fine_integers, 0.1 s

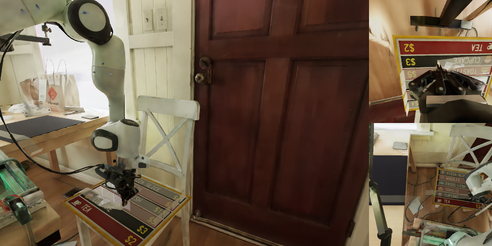R 351 -127 -208, -13 7 -99, -4 100 8, 2. Camera -20 -708 325, 77 57 -29, 59 -81 -1
35083,-12707,-20840,671,-30084,-1140,164

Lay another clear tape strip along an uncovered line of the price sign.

34942,-17260,-24016,1020,-30134,-330,8
